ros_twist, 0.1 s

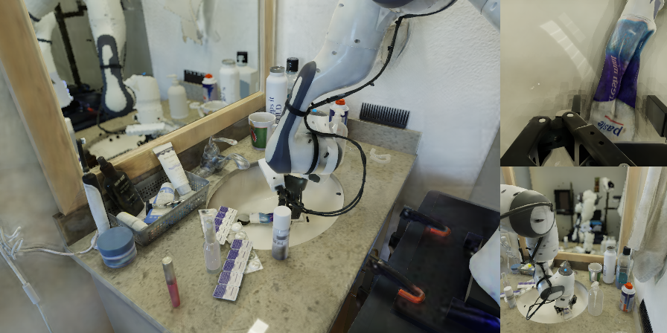R 523 -74 -123, 13 13 -98, 79 -61 3, 66. Camera 127 571 511, 54 -66 -52, -78 -63 -1

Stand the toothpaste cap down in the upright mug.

twist: {linear: {x: -0.003, y: 0.003, z: 0.006}, angular: {x: 0.00, y: 0.00, z: 0.00}}
gripper: {position: 0.062}
